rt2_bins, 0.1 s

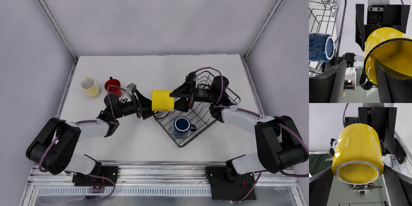R 253 -41 256, 11 99 -1, -2 0 -100, 84. L 246 24 206, 34 -94 -4, 5 -2 100, 47. Camera -113 13 858, 50 3 -86, 1 -100 -3

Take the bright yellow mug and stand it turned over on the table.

0 128 128 128 128 128 128 127 128 128 128 128 128 128 251
